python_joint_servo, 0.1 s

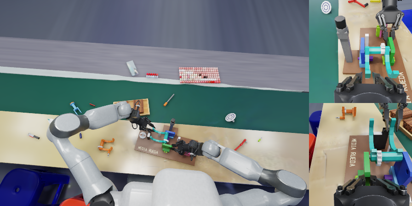R joints 11 17 -76 122 50 -19 -22, 330 -59 81, 12 69 -71, 98 -17 0, 12. L joints 131 51 -69 -94 -64 -6 41, 429 57 125, -12 -68 -73, -98 17 0, 27. Camera 69 37 1256, 44 2 -90, 8 -100 1
right.servo_j([0.197, 0.293, -1.329, 2.135, 0.869, -0.325, -0.390])
right.gripper.move(0.012)
left.servo_j([2.287, 0.887, -1.200, -1.634, -1.124, -0.106, 0.709])
left.gripper.move(0.027)

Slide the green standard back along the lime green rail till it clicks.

right.servo_j([0.198, 0.297, -1.327, 2.133, 0.871, -0.329, -0.389])
right.gripper.move(0.000)
left.servo_j([2.277, 0.878, -1.197, -1.636, -1.123, -0.105, 0.719])
